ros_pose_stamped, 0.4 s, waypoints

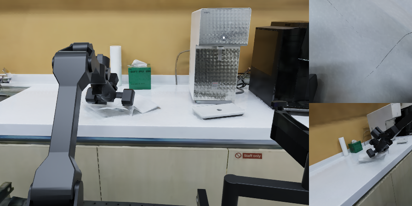R 622 16 24, 76 -13 -64, -17 -99 1, 86. Camera -340 -186 344, 95 4 -31, 5 -100 0
pose: {position: {x: 0.6218, y: 0.0165, z: 0.0239}, orientation: {x: 0.902, y: -0.073, z: 0.424, w: 0.039}}
gripper: {position: 0.0860}

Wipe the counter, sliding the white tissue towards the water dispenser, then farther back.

pose: {position: {x: 0.6206, y: -0.0046, z: 0.0217}, orientation: {x: 0.902, y: -0.071, z: 0.423, w: 0.043}}
